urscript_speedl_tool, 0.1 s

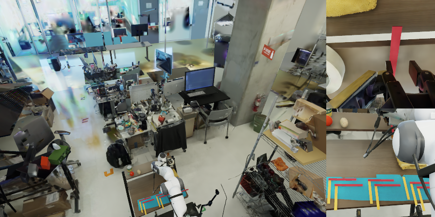R -49 1888 1446, -13 94 33, -94 -1 -34, 31. Camera 2040, 0 57 82, 100 0 0

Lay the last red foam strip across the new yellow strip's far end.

speedl(in_tool([0.000, 0.000, 0.000, 0.00, 0.00, 0.00]), a=5)
rq_move(165)
